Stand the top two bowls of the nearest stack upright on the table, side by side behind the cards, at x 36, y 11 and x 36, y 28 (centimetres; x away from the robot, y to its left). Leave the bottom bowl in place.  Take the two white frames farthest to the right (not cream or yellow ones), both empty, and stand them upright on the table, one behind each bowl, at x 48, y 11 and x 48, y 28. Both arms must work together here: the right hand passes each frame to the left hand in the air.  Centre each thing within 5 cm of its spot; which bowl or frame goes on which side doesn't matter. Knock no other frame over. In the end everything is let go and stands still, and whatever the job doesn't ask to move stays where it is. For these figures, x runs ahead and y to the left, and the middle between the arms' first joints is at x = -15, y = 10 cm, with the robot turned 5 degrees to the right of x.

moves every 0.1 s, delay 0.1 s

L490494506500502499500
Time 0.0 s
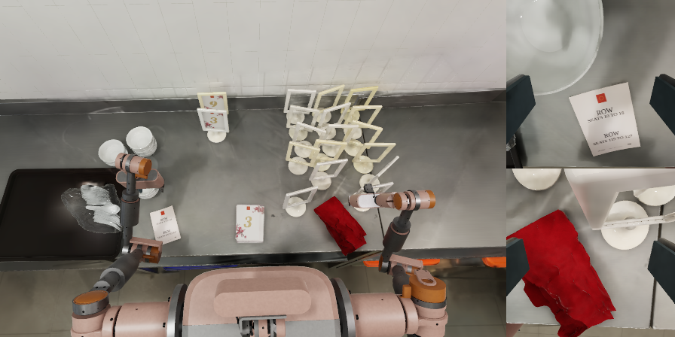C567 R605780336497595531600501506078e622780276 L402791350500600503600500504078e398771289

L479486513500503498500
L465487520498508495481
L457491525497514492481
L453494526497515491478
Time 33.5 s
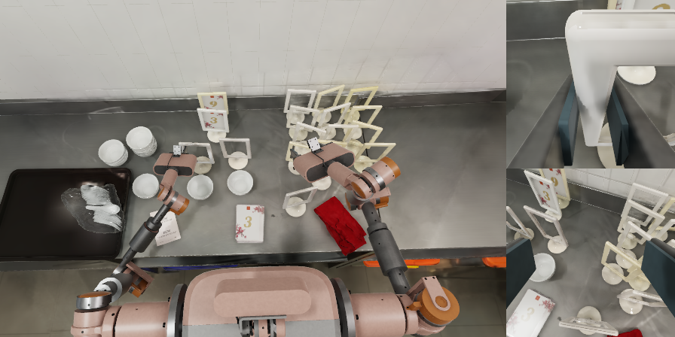C567 R542712358471567568592500539069e587739323 L433780394504553585600501494016e389781270

L500500500500500500530
L500500500500500500514
hold
hold
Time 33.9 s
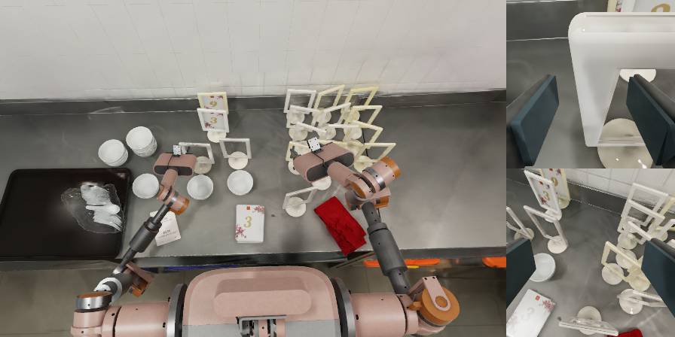C567 R542712358471567568592500539069e587739323 L433780394504553585600501495046e389780270

hold
L499497484494500500507
L497494467489500500507
L498490462487500500509
L498491462487500500507
L500493479493500500500
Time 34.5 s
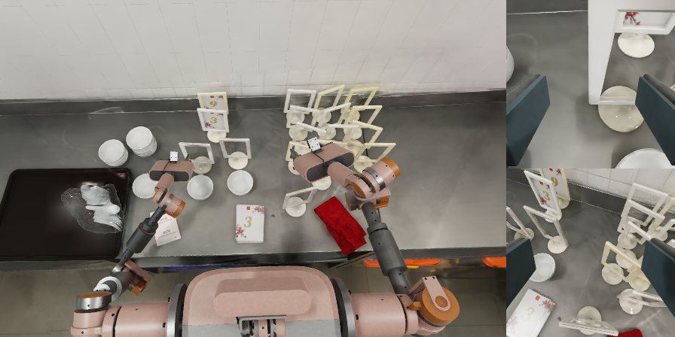C567 R542712358471567568592500539069e587739323 L431778381503566575600500496059e389780272

L501497495
hold
hold
hold
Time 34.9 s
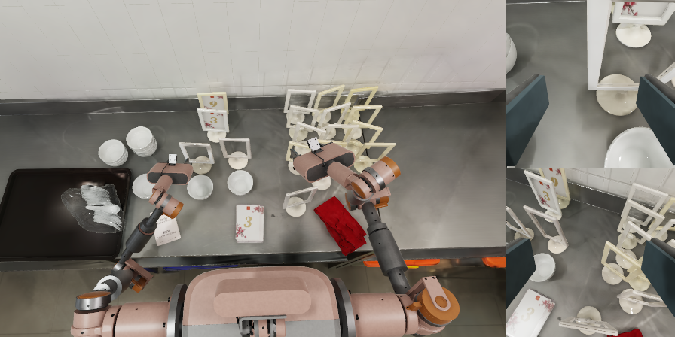C567 R542712358471567568592500539069e587739323 L431777377504568573600500495059e390779274

hold
hold
hold
hold
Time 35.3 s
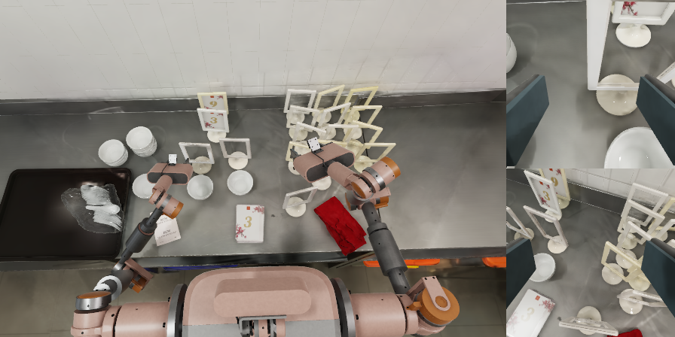C567 R542712358471567568592500539069e587739323 L431777377504568573600500495059e390779274

hold
hold
hold
hold
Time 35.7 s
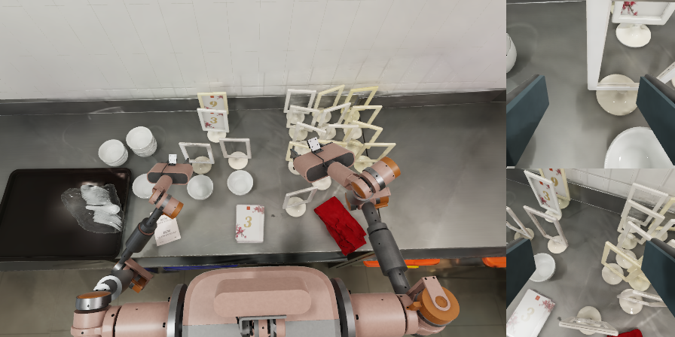C567 R542712358471567568592500539069e587739323 L431777377504568573600500495059e390779274

hold
hold
hold
hold
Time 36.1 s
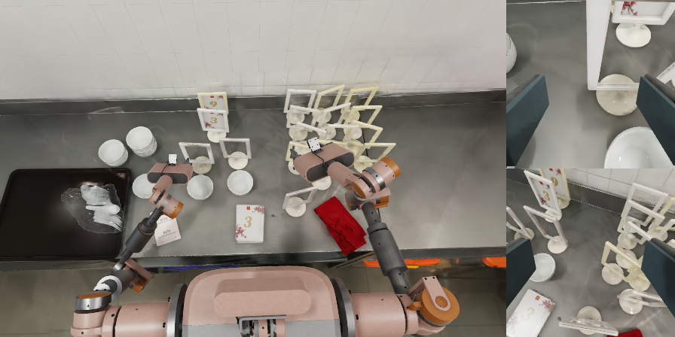C567 R542712358471567568592500539069e587739323 L431777377504568573600500495059e390779274

done
